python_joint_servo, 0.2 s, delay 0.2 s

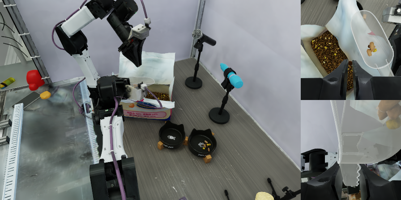R joints 81 71 53 6 20 85, 86 113 312, 47 86 -19, 4 -23 -97, 26. L joints -41 76 110 -79 13 14, 190 103 380, 37 -63 -68, -86 -51 -1, 6. Camera 8 -529 843, 24 65 -72, 94 -34 0
right.servo_j([1.419, 1.236, 0.934, 0.101, 0.351, 1.482])
right.gripper.move(0.026)
left.servo_j([-0.710, 1.329, 1.928, -1.371, 0.229, 0.237])
left.gripper.move(0.006)

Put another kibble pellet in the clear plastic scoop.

right.gripper.move(0.000)
left.servo_j([-0.925, 1.323, 1.791, -1.227, 0.067, 0.053])
left.gripper.move(0.000)
